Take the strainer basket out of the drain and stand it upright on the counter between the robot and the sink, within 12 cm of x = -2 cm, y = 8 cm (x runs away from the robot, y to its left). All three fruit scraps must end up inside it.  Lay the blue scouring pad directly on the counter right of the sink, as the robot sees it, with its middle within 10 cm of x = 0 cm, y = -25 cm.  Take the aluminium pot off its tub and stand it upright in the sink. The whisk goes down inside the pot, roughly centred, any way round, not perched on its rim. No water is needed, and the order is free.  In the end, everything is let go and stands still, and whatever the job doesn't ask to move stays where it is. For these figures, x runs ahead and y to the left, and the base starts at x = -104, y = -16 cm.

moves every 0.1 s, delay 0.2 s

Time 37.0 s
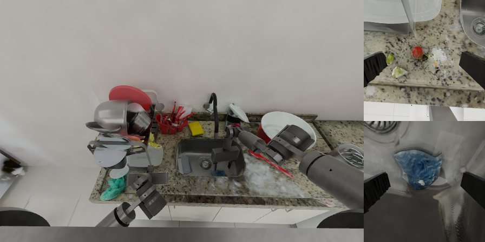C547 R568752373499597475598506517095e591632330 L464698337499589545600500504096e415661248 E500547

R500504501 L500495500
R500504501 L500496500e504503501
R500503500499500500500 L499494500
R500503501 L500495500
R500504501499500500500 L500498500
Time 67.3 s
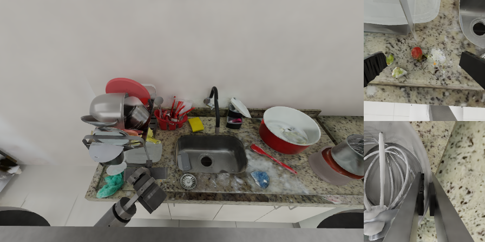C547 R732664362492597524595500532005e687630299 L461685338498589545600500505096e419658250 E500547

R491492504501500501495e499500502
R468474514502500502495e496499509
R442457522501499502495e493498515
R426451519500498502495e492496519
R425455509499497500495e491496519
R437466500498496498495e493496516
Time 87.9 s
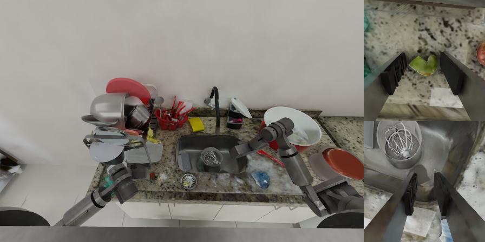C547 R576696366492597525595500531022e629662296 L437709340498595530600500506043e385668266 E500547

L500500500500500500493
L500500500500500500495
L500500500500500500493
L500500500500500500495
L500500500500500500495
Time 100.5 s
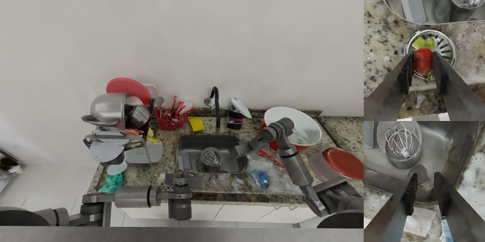C547 R576696366492597525595500531022e629662296 L506701334507592538599497488021e421649294 E500547

L505498505e506492505
L501499501
hold
hold
hold
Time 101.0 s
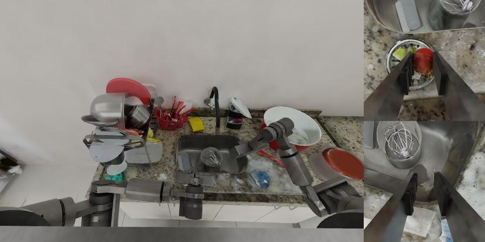C547 R576696366492597525595500531022e629662296 L512701336504591541599500489021e429641300 E500547

L500503500500500500490
L500506500
L499506500
L499505500
L500504500e498497508
L500504500e498496510
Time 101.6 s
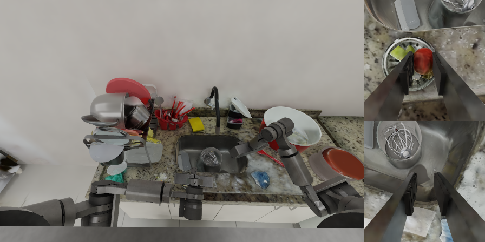C547 R576696366492597525595500531022e629662296 L512703336504591541599500489021e429641300 E500547

L499501502500500500515
L499500500500500500515
hold
hold
hold
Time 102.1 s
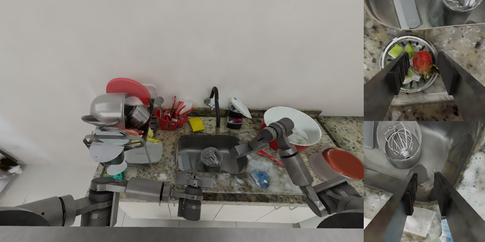C547 R576696366492597525595500531022e629662296 L512704336504591540599500489035e428640302 E500547

hold
L500494500
L500488500
L501488501
L501494501
Le499497505
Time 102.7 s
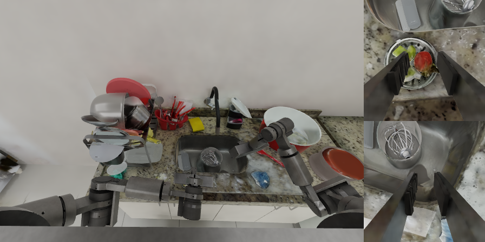C547 R576696366492597525595500531022e629662296 L512701336504591540599500489035e428640303 E500547

Le499498505
hold
hold
hold
L497498497e497503499
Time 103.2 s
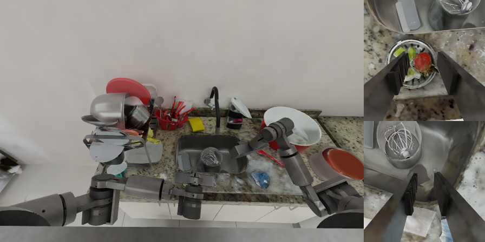C547 R576696366492597525595500531022e629662296 L512700336504591540599500489035e427641303 E500547

L491491491500503500500e490511494
L481483486499505500500e482520487
L469478486499504500500e476526481
L457474490e472528477
L447474496500499499500e470527476
L444478500500496499500e471524476
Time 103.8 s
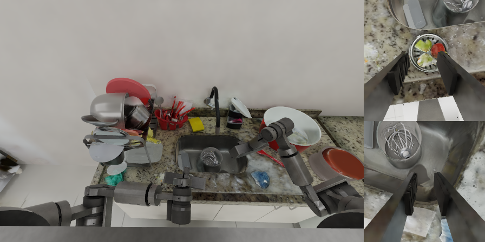C547 R576696366492597525595500531022e629662296 L498689331506591540599501483036e419649297 E500547

L449484500499495500500e478517480
L467491499499497500500e486510487
L489498500e495504495
hold
hold
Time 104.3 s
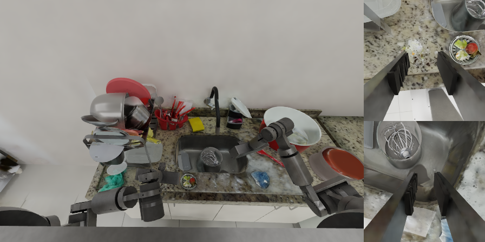C547 R576696366492597524595500531022e629662296 L477682331505591540599500489036e409658288 E500547

hold
hold
hold
hold
hold
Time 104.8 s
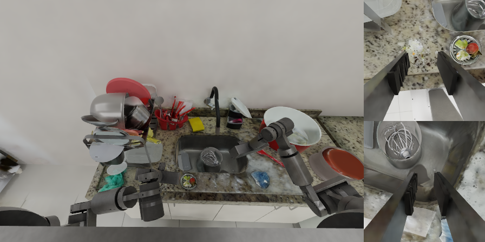C547 R576696366492597524595500531022e629662296 L477682331504591540599500489036e409658288 E500547

hold
hold
hold
hold
hold
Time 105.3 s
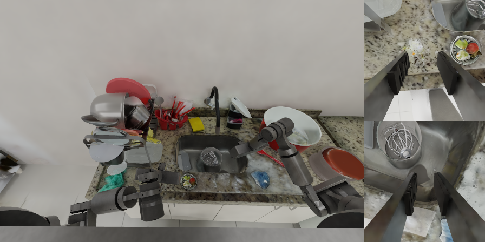C547 R576696366492597524595500531022e629662296 L477682331505591540599500489036e409658288 E500547

hold
hold
hold
hold
hold
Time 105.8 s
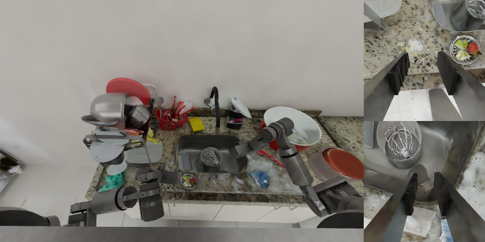C547 R576696366492597524595500531022e629662296 L477682331505591540599500489036e409658288 E500547

done
